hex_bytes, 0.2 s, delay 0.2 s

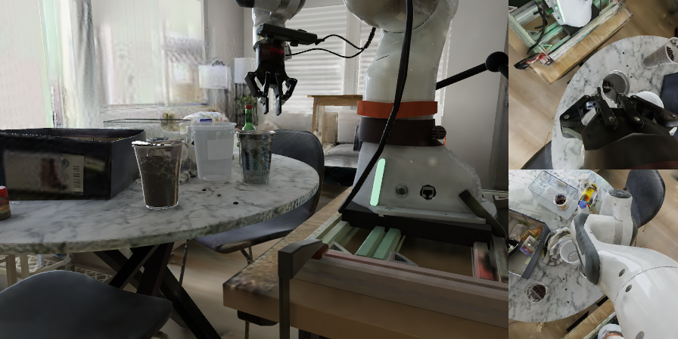R 45 33 924, 3 91 -42, -94 -11 -31, 30. Camera 208, 0 20 98, 100 0 0

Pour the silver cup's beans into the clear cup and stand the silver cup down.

7F27ED8407F07FE822A70
